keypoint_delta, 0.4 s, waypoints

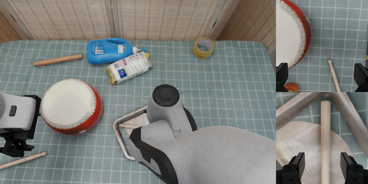R 76 788 191, 1 100 1, -14 1 -99, 47. L -291 550 119, 3 100 2, 0 2 -100, 85. Camera 869, 0 92 40, 100 0 0

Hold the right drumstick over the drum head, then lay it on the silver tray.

R502438495495501495497500504
